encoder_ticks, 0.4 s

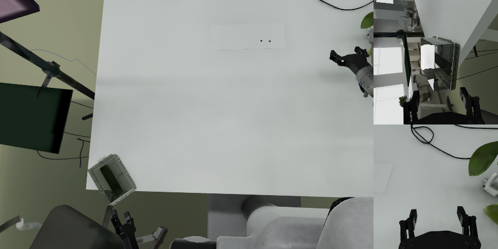R joints 8 9 -2 -85 5 40 7, 576 -242 109, 80 10 -59, 13 -99 1, 72. L joints 62 -5 -38 -81 63 -30 39, 12 523 63, 83 48 -29, -18 -25 -95, 72. Camera 143 191 991, 20 11 -97, 2 -99 -11
2142,2151,2022,1078,2101,2503,2130,72,2756,1994,1611,1122,2764,1705,2492,72

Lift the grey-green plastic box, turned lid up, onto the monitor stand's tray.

2142,2151,2022,1078,2101,2503,2130,72,2654,2024,1664,1297,2826,1787,2706,72
